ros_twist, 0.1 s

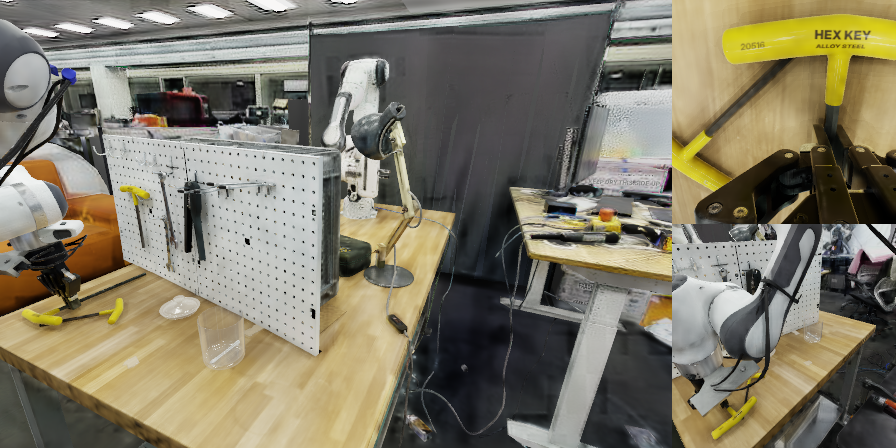R 449 450 16, 15 -9 -98, -13 98 -11, 9. Camera 141 -476 473, 83 47 -31, 50 -87 2

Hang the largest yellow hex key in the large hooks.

twist: {linear: {x: -0.003, y: 0.001, z: 0.072}, angular: {x: -0.03, y: 0.00, z: 0.02}}
gripper: {position: 0.000}
